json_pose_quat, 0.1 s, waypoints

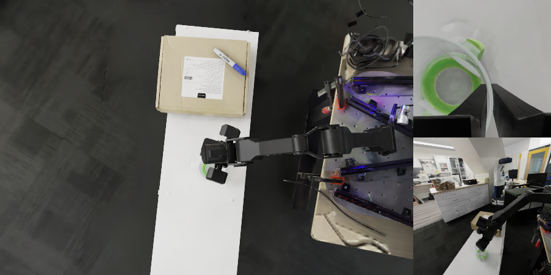R 487 130 75, 33 9 -94, -13 -98 -14, 2. Camera 508 179 1530, 1 -7 -100, -98 -17 0
{"arm": {"position": [0.487, 0.130, 0.075], "rotation": [0.058, -0.982, 0.076, -0.165], "gripper": 0.002}}

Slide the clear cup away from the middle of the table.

{"arm": {"position": [0.491, 0.131, 0.076], "rotation": [0.057, -0.982, 0.063, -0.166], "gripper": 0.000}}
